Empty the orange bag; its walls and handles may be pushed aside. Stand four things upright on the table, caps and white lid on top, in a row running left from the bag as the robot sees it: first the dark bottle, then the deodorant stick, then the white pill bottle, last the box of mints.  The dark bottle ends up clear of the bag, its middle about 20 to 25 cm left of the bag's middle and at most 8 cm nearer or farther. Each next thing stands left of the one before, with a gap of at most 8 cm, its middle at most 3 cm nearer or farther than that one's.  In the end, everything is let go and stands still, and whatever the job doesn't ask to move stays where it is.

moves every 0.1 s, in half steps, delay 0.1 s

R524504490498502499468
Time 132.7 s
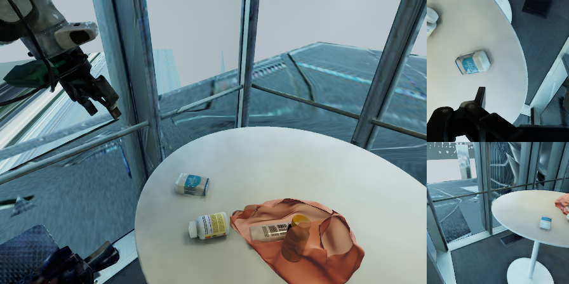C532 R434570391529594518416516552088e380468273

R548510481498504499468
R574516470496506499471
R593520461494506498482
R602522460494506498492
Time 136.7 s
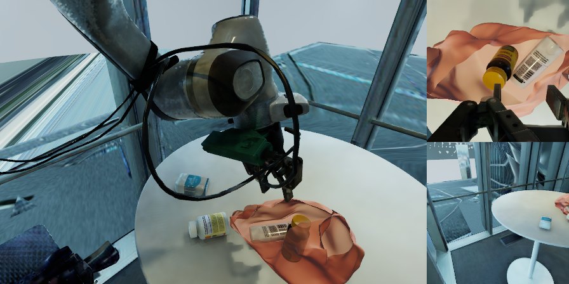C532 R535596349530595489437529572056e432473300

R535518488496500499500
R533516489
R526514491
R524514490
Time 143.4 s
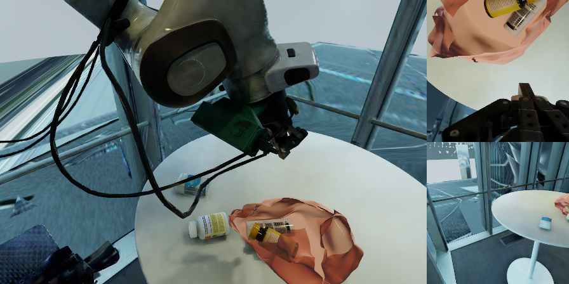C532 R535572352542588522442507581000e413467293

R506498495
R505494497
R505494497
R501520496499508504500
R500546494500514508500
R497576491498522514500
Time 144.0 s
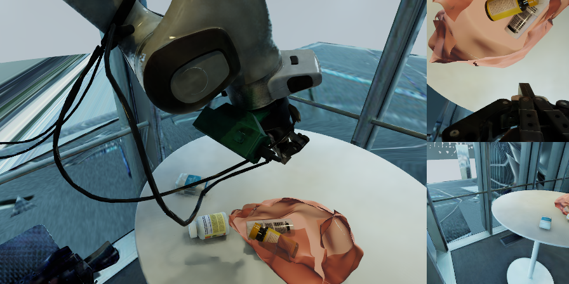C532 R535574351542588522444506582000e416467292

R495596488497528518500
R495608488499532518500
R500582492500526515500
R502580494500524513500
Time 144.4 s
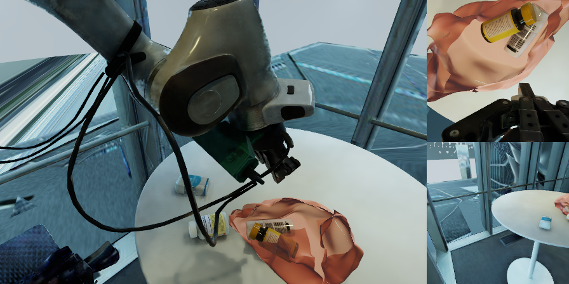C532 R533588349536592516454503589000e423469292

R503580497498524512500
R501590498498528514500
R502570501499522510500
R503576505498518508500
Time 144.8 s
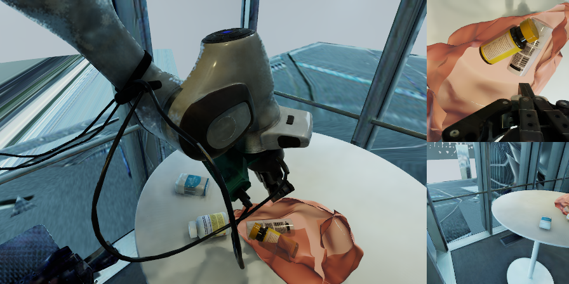C532 R532599348531594512463500593000e431472292

R507582506498514506500
R507568506499510504500
R505572512499508502500
R508572515
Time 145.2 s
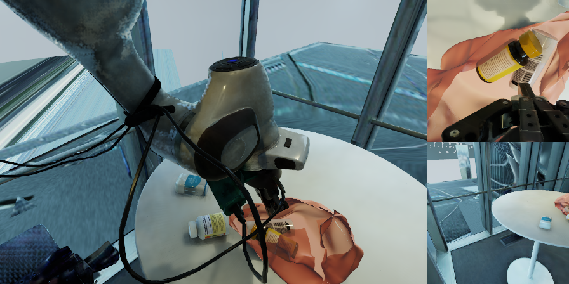C532 R532609348529595511467499594000e439476294

R508556528
R507540540
R505516547
R505498547
